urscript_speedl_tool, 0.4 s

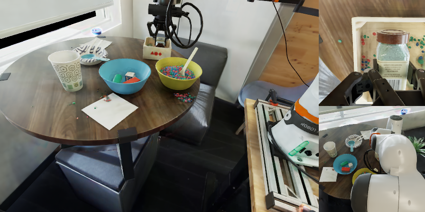R 31 302 826, 1 100 -1, -100 1 2, 43. Camera 359, 6 65 76, 100 -9 0

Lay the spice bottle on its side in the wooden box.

speedl(in_tool([0.000, 0.000, 0.027, 0.00, 0.00, 0.00]), a=5)
rq_move(248)
